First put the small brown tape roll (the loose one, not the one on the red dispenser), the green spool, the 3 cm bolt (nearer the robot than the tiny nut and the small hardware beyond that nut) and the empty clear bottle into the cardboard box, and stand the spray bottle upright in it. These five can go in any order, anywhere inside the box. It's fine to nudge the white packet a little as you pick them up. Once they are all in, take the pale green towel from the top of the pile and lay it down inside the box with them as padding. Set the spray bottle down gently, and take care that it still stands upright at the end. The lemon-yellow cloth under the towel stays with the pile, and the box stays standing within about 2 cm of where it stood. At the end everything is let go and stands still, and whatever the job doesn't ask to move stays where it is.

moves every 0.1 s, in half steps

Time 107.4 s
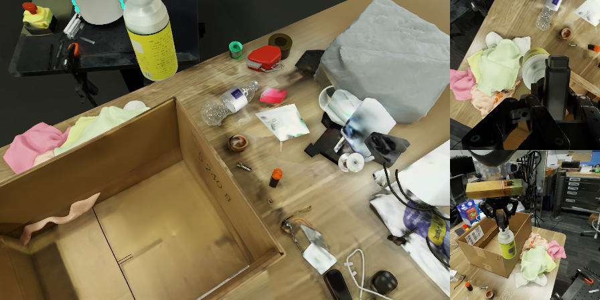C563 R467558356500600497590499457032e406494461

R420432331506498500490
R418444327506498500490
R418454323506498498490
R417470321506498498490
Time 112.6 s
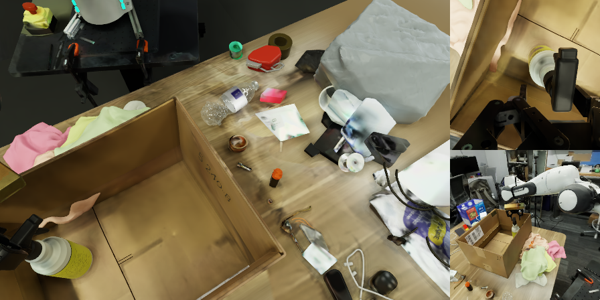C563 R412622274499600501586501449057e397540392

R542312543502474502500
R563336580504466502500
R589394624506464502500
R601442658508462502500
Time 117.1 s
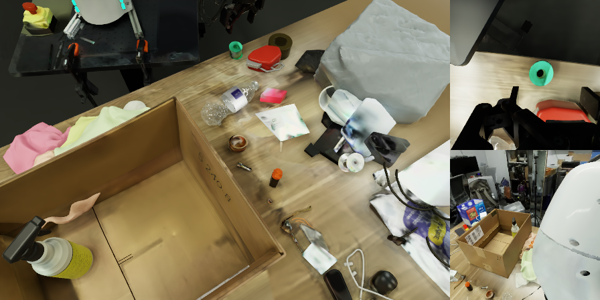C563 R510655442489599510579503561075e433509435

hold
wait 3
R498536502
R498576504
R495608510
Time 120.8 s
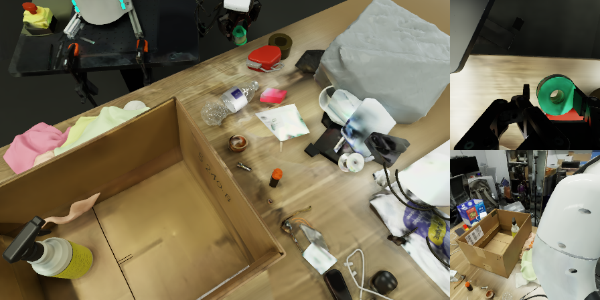C563 R509661440496599513584496555050e434510433

R401336388495518484490
R395350377495518486490
R404360368493516488490
R416364367495514488490
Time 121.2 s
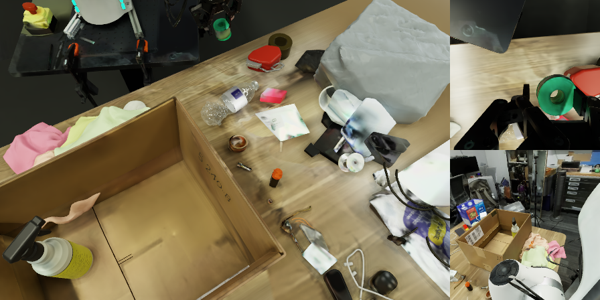C563 R494638419507599513590489542050e414496454

R432368366497512488490
R442374362499510486490
R454382357503508486490
R467388352505508486490
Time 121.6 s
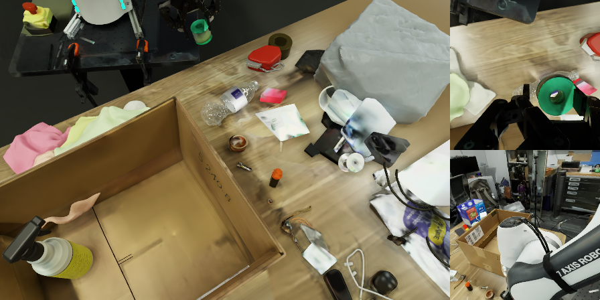C563 R483621397512599508593486534050e408494467

R477396346509506487490
R484404341509504489490
R488416331509502490490
R493428323508500492490
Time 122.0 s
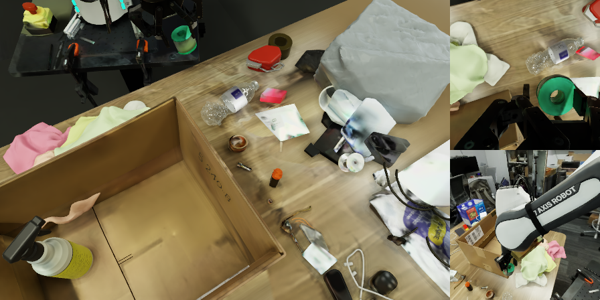C563 R476607374517598507595482527050e406494461

R497444315510500495490
R502454308510500495490
R506472302510500495490
R510486296512500497490
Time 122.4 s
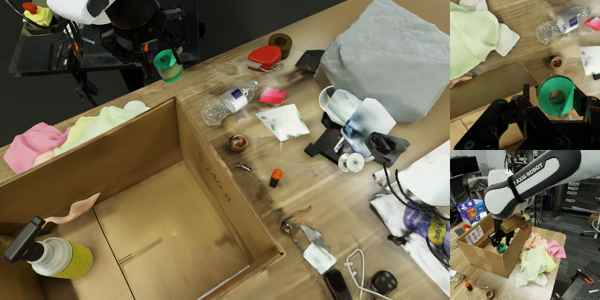C563 R472600348517598507595482525050e406498443

R514512296512502499490
R518532295512502499490
R522564303510502501490
R525590311510502501490
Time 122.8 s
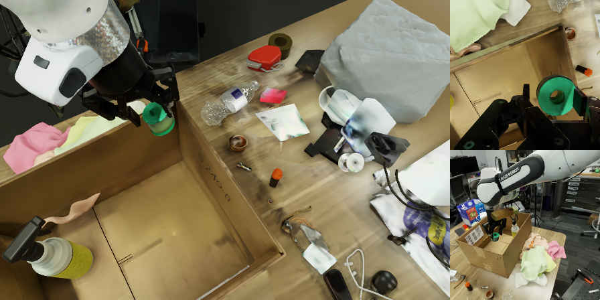C563 R471603324516598508596483523050e407507422

R530622334508500502490
R533646352508500502490
R531666380508500502490
R528678400506500500490
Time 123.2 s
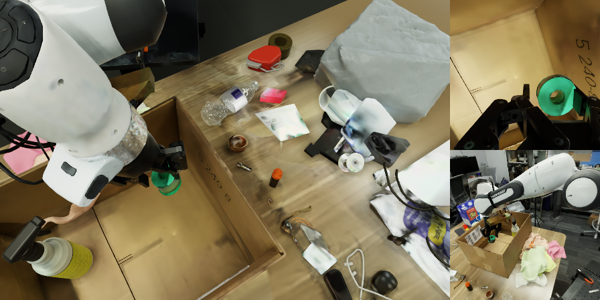C563 R473622303513599509596485523050e412527402

R521684421
R518688435504500500490
R515690449
R513692459
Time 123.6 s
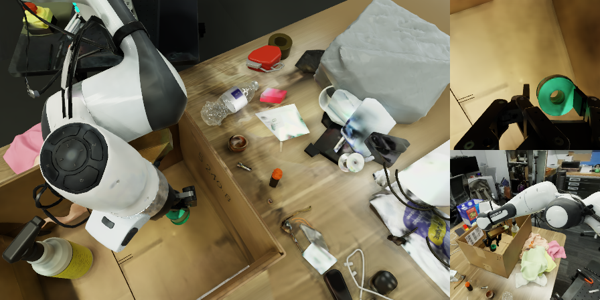C563 R474649296511599512597487521050e417547392

R512674467
R508652472
R506598474498496496490
R503552476498496496490
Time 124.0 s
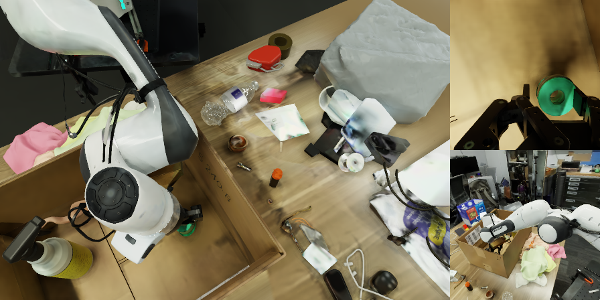C563 R475674294510599512597487520050e421565388

R503518478498496496490
R501502482498496496490
R499502488500496496490
R496506494500496496490
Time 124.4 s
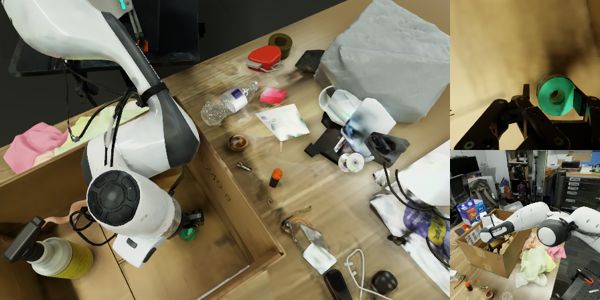C563 R476674292511599510597487521050e422568388

R496510498
R496510502
R498506502
hold
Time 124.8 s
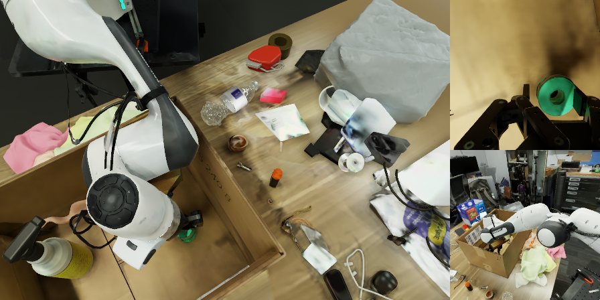C563 R476676292511599510597487522050e422570388

hold
R504494502
R506496504
R506496504
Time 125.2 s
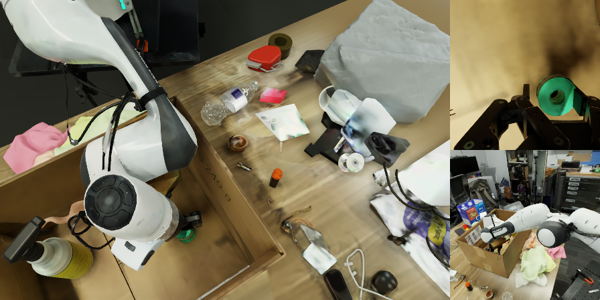C563 R475676291512599511597486522050e421570388

R506498504
R502498504
hold
hold
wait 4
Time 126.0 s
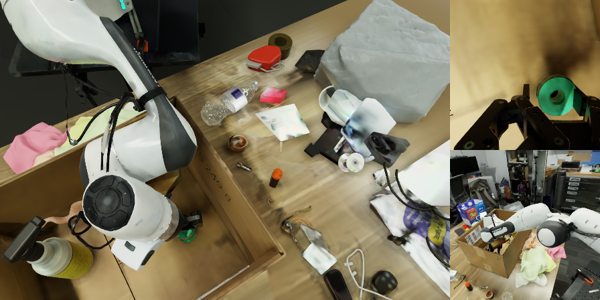C563 R476675292513599511596485522050e421570388

R500500504500498500516
R500500502500498500516
R494460498500500500516
R489420491500500500511
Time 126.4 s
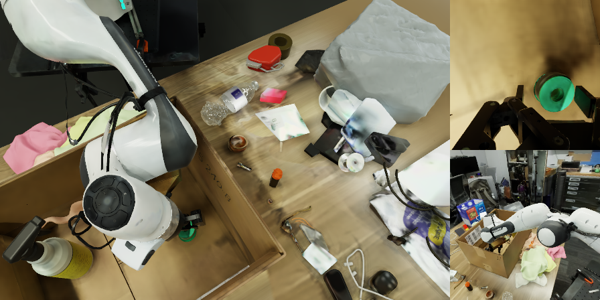C563 R476674291513599511596485522065e421569388

R481370487500498500500
R473334486500494502500
R472316492500490502500
R474312500500484502500
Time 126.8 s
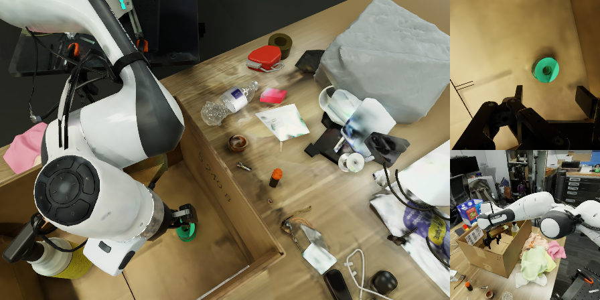C563 R473655288513599510596485525066e419560389

R489318515500478500500
R502326528500474500500
R527338548498472500500
R546348561498470502500
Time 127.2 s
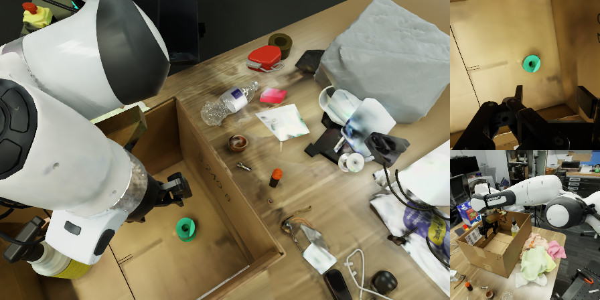C563 R475623291513599511591484538066e418545393

R569364578496472502493
R585378589496472504493
R600404600496474506489
R608424607496476508495
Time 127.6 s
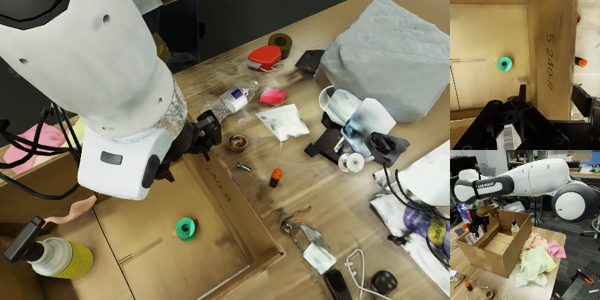C563 R489604304512599512584484551056e421534400

R616464607495478510490
R620494607495482512494
R614542597495482518490
R607578585493484522495
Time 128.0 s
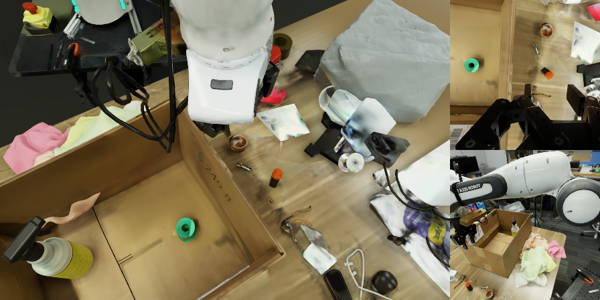C563 R509602323507599514577486563045e429530406

R590616564491482523493
R580644543489480523500
R561668518488474525500
R548680503490470525500
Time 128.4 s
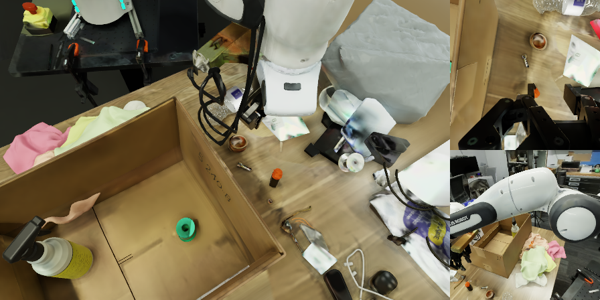C563 R520621336493599514568494573040e439536407

R533684488492460526500
R525682477494452526500
R508674470496448526500
R496666470498444526500
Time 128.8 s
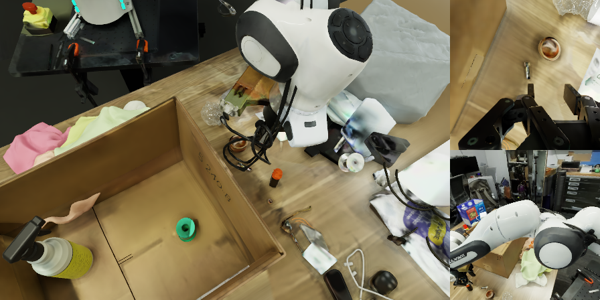C563 R522645338479597513552499585040e448552406

R498612468497460520500
R502564466493476512500e539624514
R508520466490490505500e525580514
R508498468490496503500
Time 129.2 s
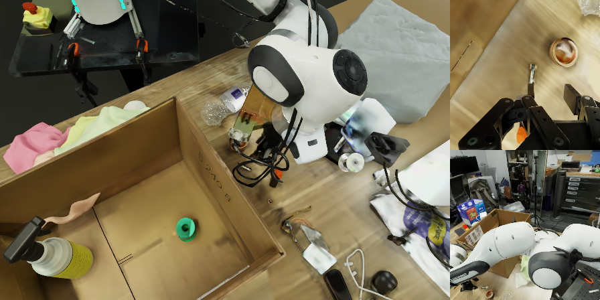C563 R521660337471595512537500593040e453569407

R506490472490498503500
R505496478490498503500e511530509
R507502480490500501500
R507500482492500500500
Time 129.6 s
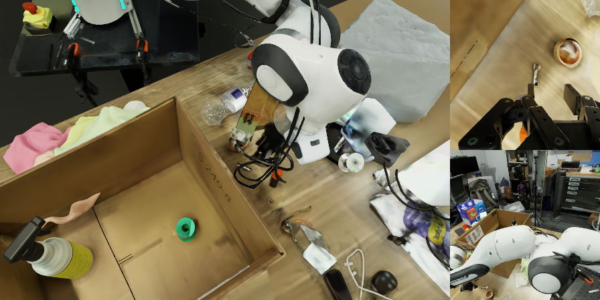C563 R521660336468594509535503594040e454572408

R507492482494502498500
R505488486
R503490490
R500494498
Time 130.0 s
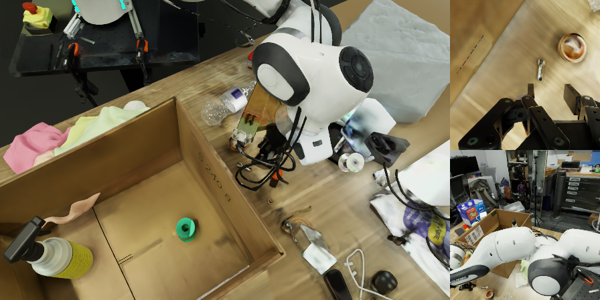C563 R522659334470595507536504593040e455574408

hold
R498502504
R498502504
R498502504
hold
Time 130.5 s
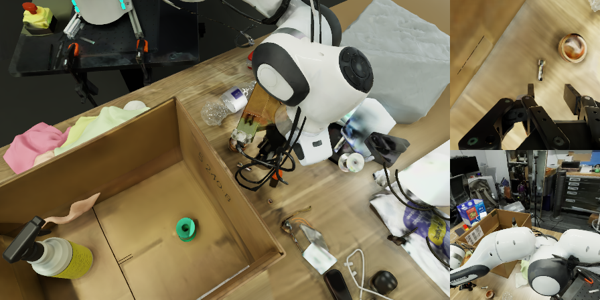C563 R521659334469595507536504593040e455573408

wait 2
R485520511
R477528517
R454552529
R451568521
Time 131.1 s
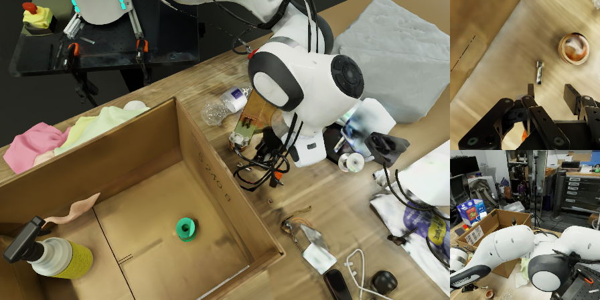C563 R520666336469595508536504593040e453571407

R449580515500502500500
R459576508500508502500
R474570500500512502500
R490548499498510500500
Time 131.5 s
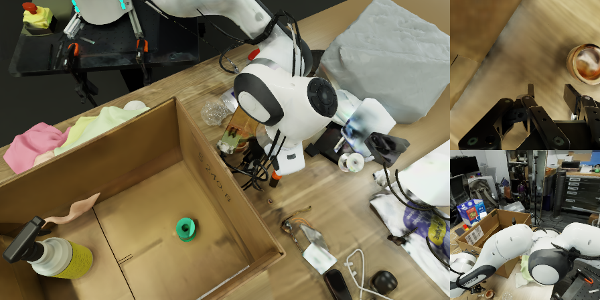C563 R513677337467594510540505592040e451570405

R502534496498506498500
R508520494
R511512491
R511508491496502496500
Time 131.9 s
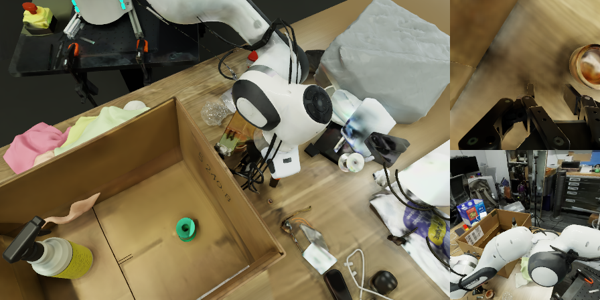C563 R512681338466594510541505591040e451572405

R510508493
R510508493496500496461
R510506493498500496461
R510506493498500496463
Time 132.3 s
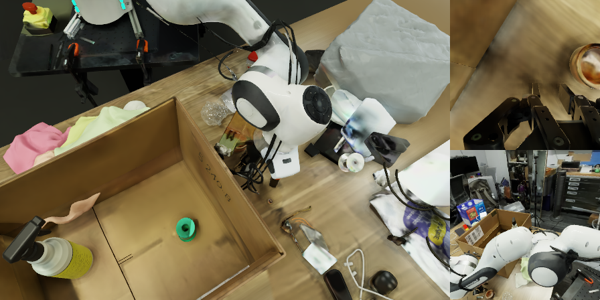C563 R512681338466594510542505591023e451572405

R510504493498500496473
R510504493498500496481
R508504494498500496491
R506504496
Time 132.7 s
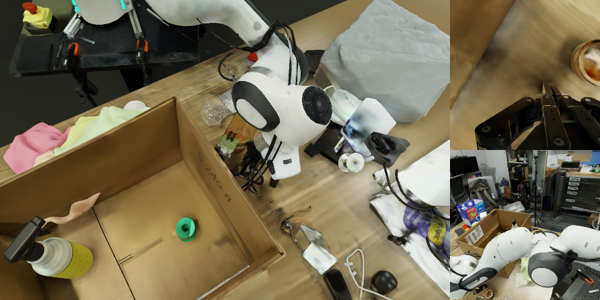C563 R512681337468594510542505591000e451573405

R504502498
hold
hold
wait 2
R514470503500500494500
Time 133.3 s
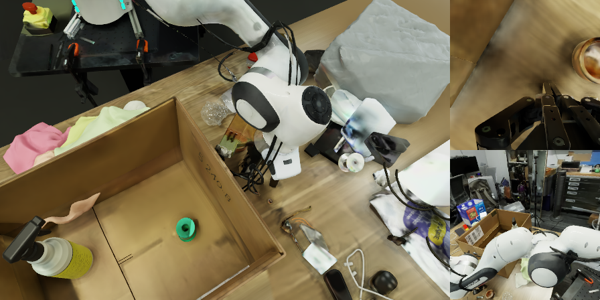C563 R513682337468594509542505591000e451572405

R528438504499498490500
R543412521497498478514
R532412530499498478508
R531398556500496466506
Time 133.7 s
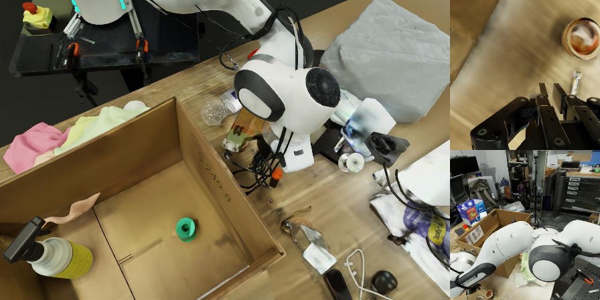C563 R522673336479598505541504591010e449564404

R516396569499496456530
R503394580497494444533
R471422580502496462530
R436470594509494487521
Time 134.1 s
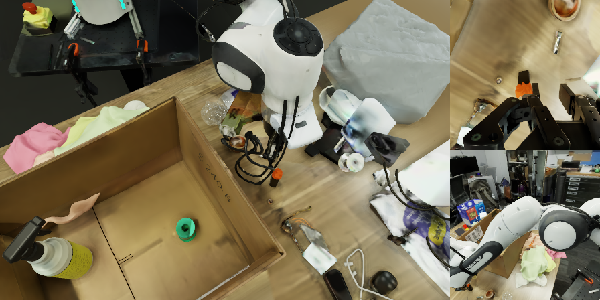C563 R532656334506600498541499591028e440546403

R432514594512494501513
R458514566508494500500
R474500540
R478488525
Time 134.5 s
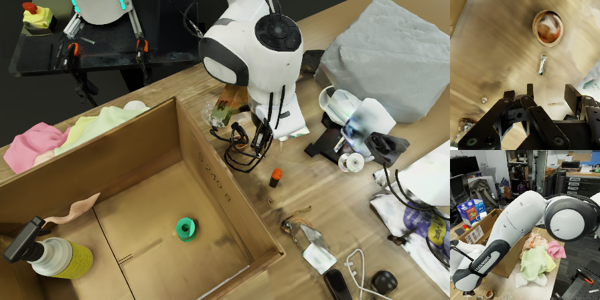C563 R526660344506600502539496592041e436540403

R481486519
R483492515
R491500513
R498506508
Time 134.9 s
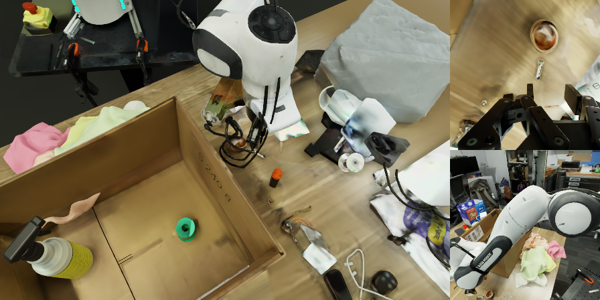C563 R523657346506600503538495592041e434536405

R504508504
R506508498
R506506496
R506504494
R506504494
R506504494
R506504494
R506504494
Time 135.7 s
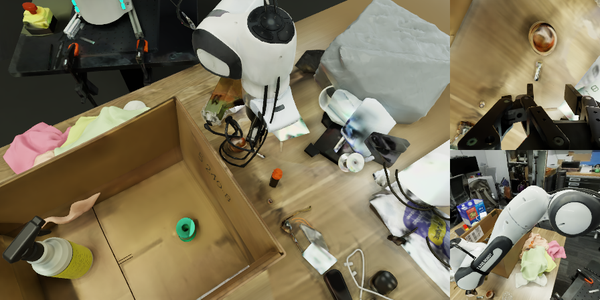C563 R523658346506600504537494593041e434536405

R506504496
R504502496
hold
hold
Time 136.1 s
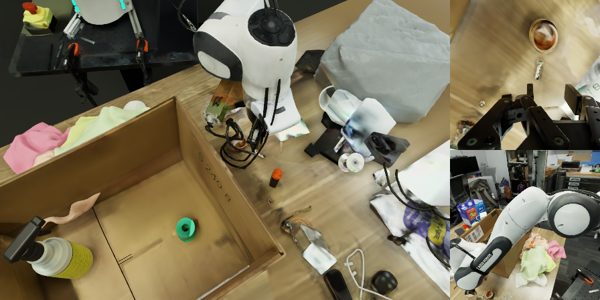C563 R524658346506600504538494592041e434536404

hold
hold
hold
hold
R500536500502506504489
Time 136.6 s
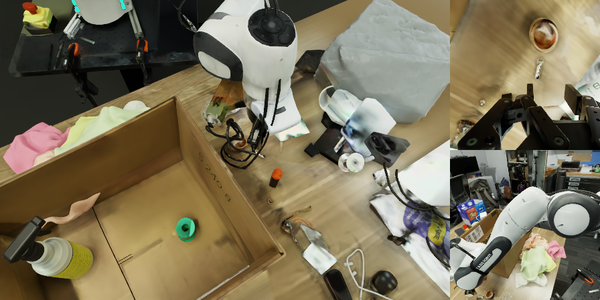C563 R524658346506600504538494592040e435537404

R502570498504510506489
R504598496506514508491
R506614492506518508500
R508604492504518508500
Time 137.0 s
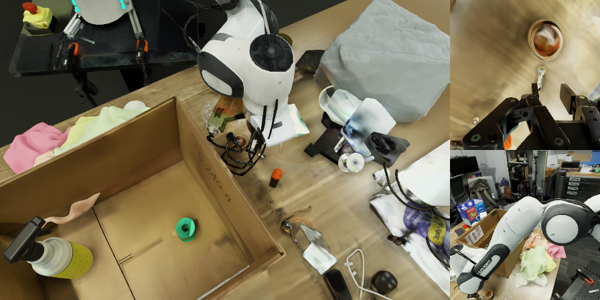C563 R524669346505600507540492591030e437543402

R509590490502516506500
R509560490498512506500
R507536488496510504500
R507518488496508504500
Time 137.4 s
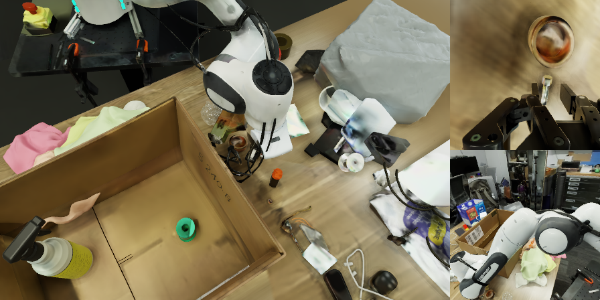C563 R524680347503600509544490589030e440553400

R505510488496508504500
R501508490496508504500
R498508494496506504500
R496508496496506504470
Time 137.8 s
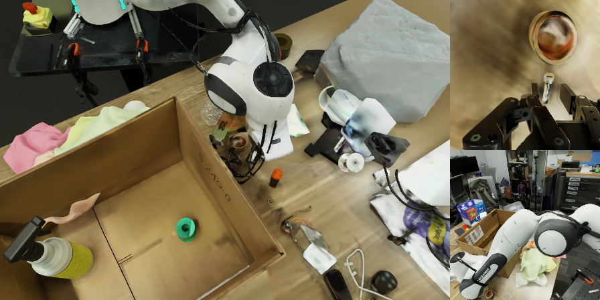C563 R525681346504600509544490589029e441554400

R496506496496506504470
R498504494496506504473
R498504494496506504482
R498504494496506504491
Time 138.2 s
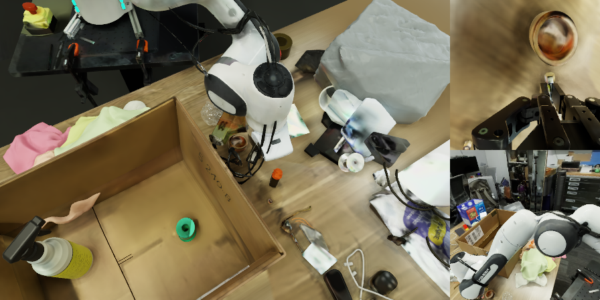C563 R525682346503600509545491589008e441554400

R498504496496506504492
R498504496496504502492
R496504498498502502492
R496504500
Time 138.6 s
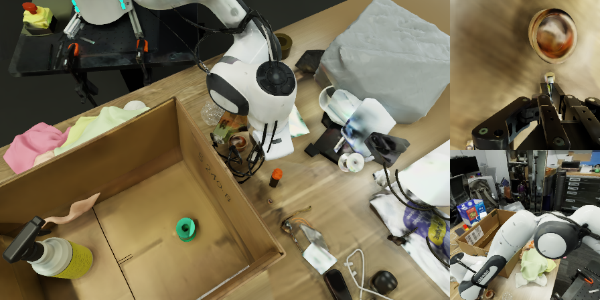C563 R525682346502600508547492588008e442554401

R496504500
R496504500
R496504500
R496504500
R496504500
R496504500
R494462498
R494422494
R493366490
R489318489
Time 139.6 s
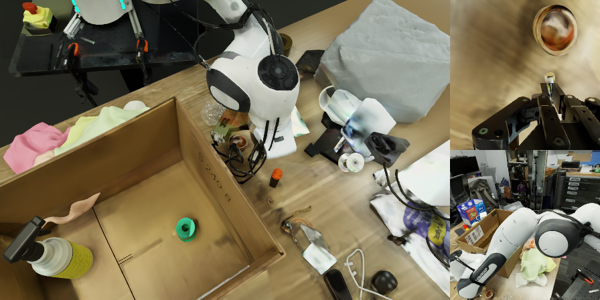C563 R526678343503600506547494588008e441552401

R484286495
R478276503
R472280502506498500493
R466290502508498498493
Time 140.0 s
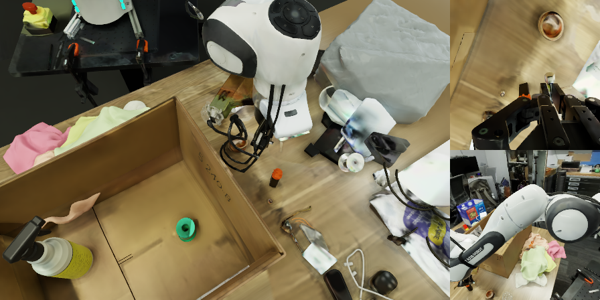C563 R525645337501600502549497587008e436537405

R456302491508496498493
R447310481508494496493
R432324462506492496493
R423334447506492496493
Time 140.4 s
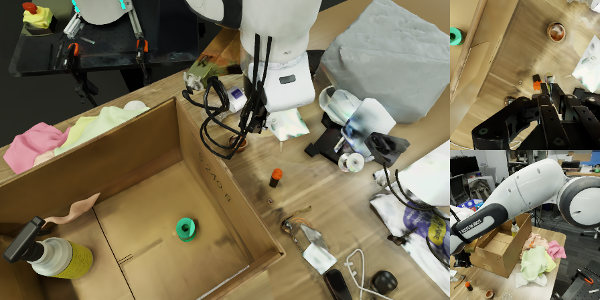C563 R518622331500600501550499587008e431527409

R406358432506490494493
R396378424508488494493
R385414413508486494493
R379444407508484492493
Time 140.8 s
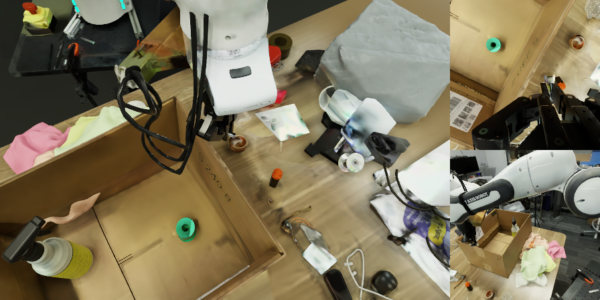C563 R499603315499600500548501588008e424524408

R382490405508482492493
R388528403508478492493
R405572410509476490493
R419602415509474490493
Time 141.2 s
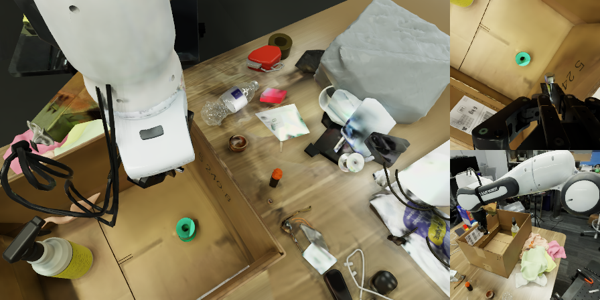C563 R478609300498600501543500591008e418529402

R437626422505474490493e489580445
R446638425503472490493e493588447
R460648435501472490493
R471650442501470490493
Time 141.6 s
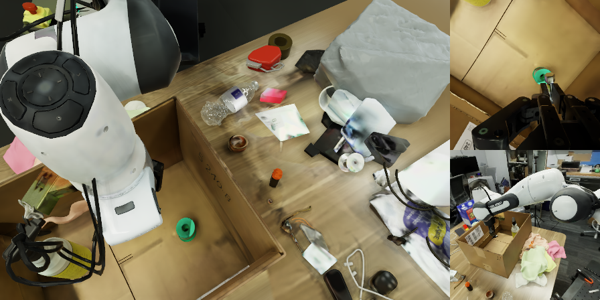C563 R467632290498600501533499594008e416541395

R481654451501470490493
R483658453499470490493
R489662457496470492493
R492666461496472492493
